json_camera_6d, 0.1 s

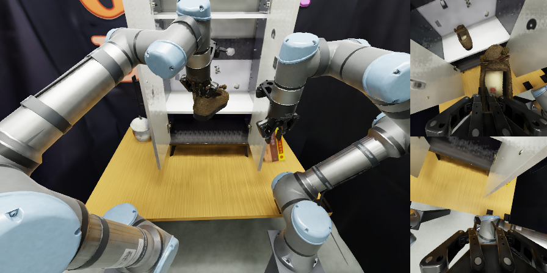R 232 7 642, 7 68 72, 96 -25 14, 38. L -19 -143 686, 2 46 89, 94 30 -18, 12. Camera 791, 0 -82 -57
{"right": {"position": [0.232, 0.007, 0.642], "rotation": [-0.279, -0.684, 0.675, 0.957, -0.253, 0.140], "gripper": 0.038}, "left": {"position": [-0.019, -0.143, 0.686], "rotation": [0.347, -0.837, 0.424, 0.938, 0.300, -0.176], "gripper": 0.012}}

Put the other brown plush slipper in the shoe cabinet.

{"right": {"position": [0.232, 0.007, 0.642], "rotation": [-0.279, -0.683, 0.675, 0.957, -0.253, 0.139], "gripper": 0.038}, "left": {"position": [0.021, -0.209, 0.779], "rotation": [0.234, -0.866, 0.443, 0.971, 0.231, -0.062], "gripper": 0.000}}
